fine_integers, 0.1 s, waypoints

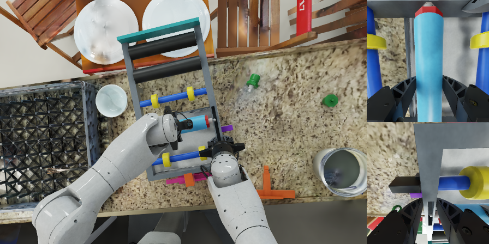R 422 -216 100, 40 7 -92, -20 98 -1, 24. L 454 -62 90, 1 -8 -100, -98 -20 0, 52. Camera 476 -204 1101, 0 12 -99, 1 -99 -12
42229,-21591,9993,-2721,27147,499,2392,45377,-6214,9013,23947,-19481,956,5181

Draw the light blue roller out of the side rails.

42234,-21501,10028,-2732,27083,537,0,45365,-6237,9015,23926,-19438,924,1067
